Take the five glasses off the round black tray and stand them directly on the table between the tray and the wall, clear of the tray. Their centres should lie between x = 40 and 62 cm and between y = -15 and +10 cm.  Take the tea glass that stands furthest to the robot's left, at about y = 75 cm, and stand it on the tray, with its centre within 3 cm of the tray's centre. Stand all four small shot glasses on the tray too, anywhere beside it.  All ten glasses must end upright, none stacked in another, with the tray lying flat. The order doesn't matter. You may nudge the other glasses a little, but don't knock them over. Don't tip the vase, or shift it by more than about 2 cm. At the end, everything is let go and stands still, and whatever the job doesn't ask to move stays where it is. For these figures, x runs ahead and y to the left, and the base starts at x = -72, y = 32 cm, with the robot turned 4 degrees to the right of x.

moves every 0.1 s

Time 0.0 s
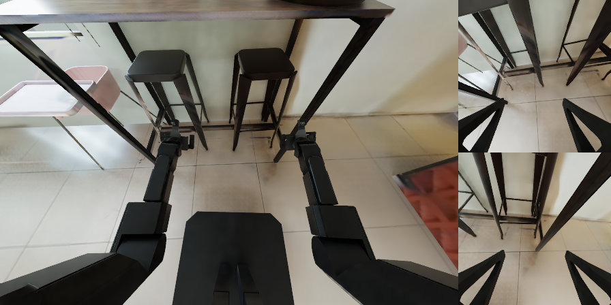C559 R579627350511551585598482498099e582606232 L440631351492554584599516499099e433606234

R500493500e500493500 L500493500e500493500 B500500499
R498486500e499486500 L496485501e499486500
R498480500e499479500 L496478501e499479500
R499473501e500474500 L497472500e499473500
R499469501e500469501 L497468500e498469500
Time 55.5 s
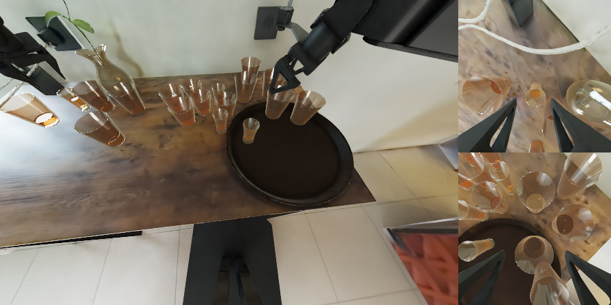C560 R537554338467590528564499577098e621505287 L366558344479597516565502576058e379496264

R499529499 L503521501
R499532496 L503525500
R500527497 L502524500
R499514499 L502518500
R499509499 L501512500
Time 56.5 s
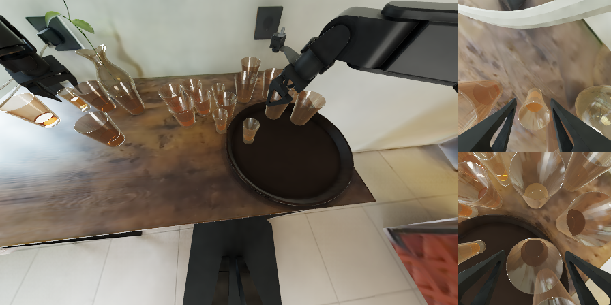C560 R537564338468591527564500577091e621509288 L367570344479597516565501576051e379502266

R500501501500501500460 L502500500500499499460
R499500500500500500460 L502499501500500499460
R499500500500500500460 L501499501500500500460
R499500500500500500460 L500499501500500500460
R499500500500500500460 L501499501500500500460
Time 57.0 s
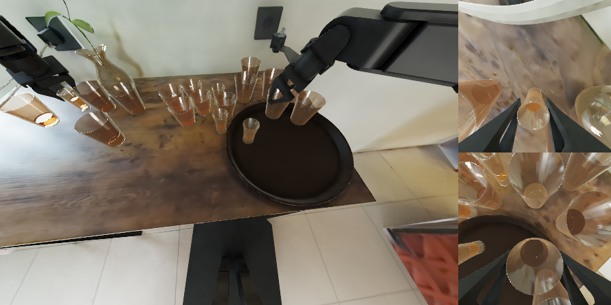C560 R537564338468591527564499577076e621509288 L367570344480597516564501577043e379501266

R497488502501500501490 L500486502501500501490
R495476505503500501490 L500474504502500501490
R493464507504500502490 L498461506504501502490
R493453508504500502490e499487499 L499457505503501502490
R494445508504500502490e499483498 L499455501
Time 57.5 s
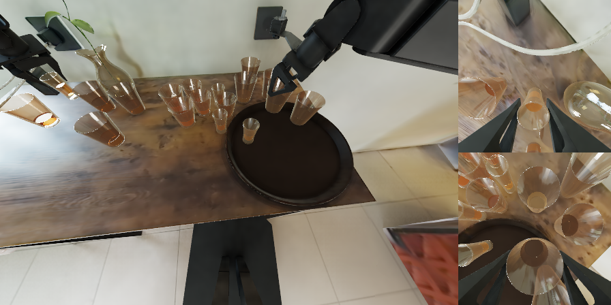C560 R535556338468591527563500578076e620507288 L367557345481597517564499577043e379497264

R495444507504500502490 L500451500e502483494
R499441514504501501490 L501451501e502482494
R501439520504502502490 L504456501
R507450534503502502490 L509463497502503501490
R513461544502502501490 L512473491502504502490
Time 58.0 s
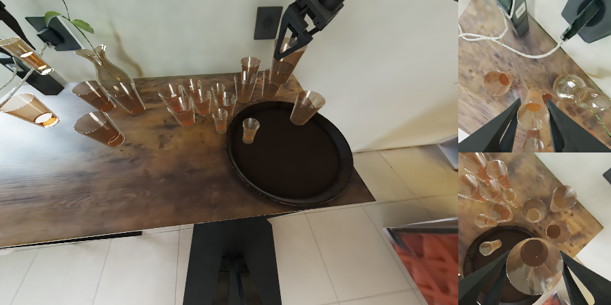C560 R535536345467590527561498579076e616499289 L370537345481596519566498575043e380489261

R520476559501505501490 L521486478500506502490
R523483565502505502490e482486510 L527491470500508502490e491492471
R526495569501505501490e477490514 L536497463500511502490e489495468
R530504569499506499490 L546500461500513501490
R527518563498506500490 L558503471500517501490
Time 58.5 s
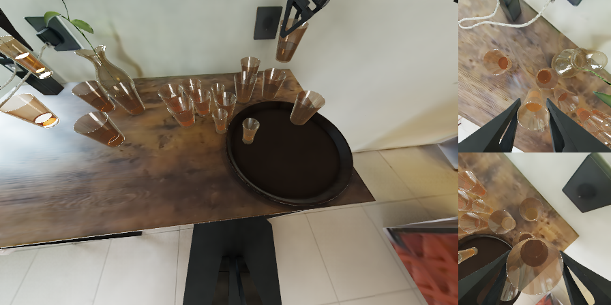C560 R543536372467591527560498580076e606497297 L386534331482596522575499566043e377487252

R526534556498506501490 L562502481500518502490
R523545541498506500490 L568501489500520502490
R520544530498506500490 L573499494501522501490
R513532517499503501490 L576504494499522501490
R510526512500503500490 L574510493498521501490e517488531
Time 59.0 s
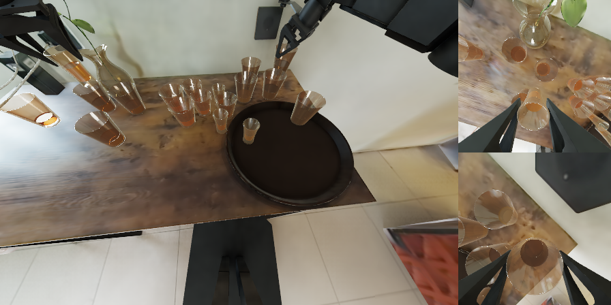C560 R549556387468591526563500578076e596506304 L418536326490596525591498542043e380485258

R507520506 L574512493498521501490e521490536
R505516503 L572510494498521502490
R503510502 L572507495499522501490
R503506502 L570504496500521501490
R503503503 L570500497501520501490
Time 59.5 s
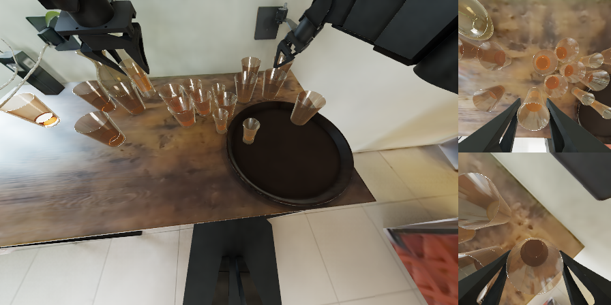C560 R550565388468591526563500578076e595510305 L453540325497597525599500510043e394483278

R503502503 L571500498501521501490
R504500502 L570501498500521500490
R504500501 L569501500500520500490
R504500501 L568500503500518500490
R504500501 L568499506501517500490
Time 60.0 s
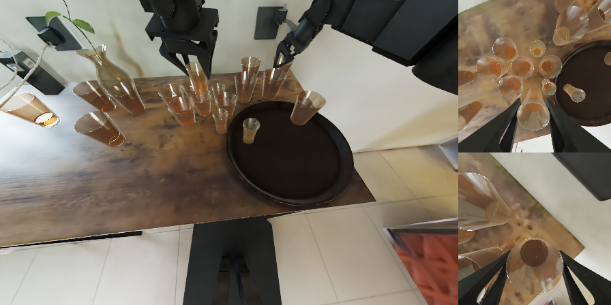C560 R549565388468591527563500578076e595510305 L488541324505597524597501475043e417482297

R504500501 L567498507501517499490
R504500501 L566499507500517499490
R504500501 L561506509501515500490
R503500501 L558514509502514500490
R503500501 L543530507501510500490
